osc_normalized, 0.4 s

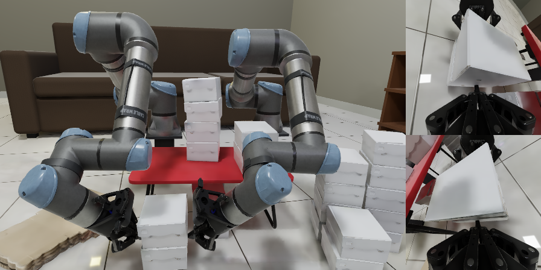R 585 -305 103, -38 57 -73, 87 -6 -50, 0. L 597 -167 104, -45 -52 -73, -87 6 50, 1. Camera 1203 -216 569, -95 12 -28, 12 99 1

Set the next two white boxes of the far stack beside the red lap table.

[-0.046, 0.008, -0.122, 0.000, 0.000, 0.000, 1.00, -0.047, 0.007, -0.123, 0.000, 0.000, 0.000, 0.99]
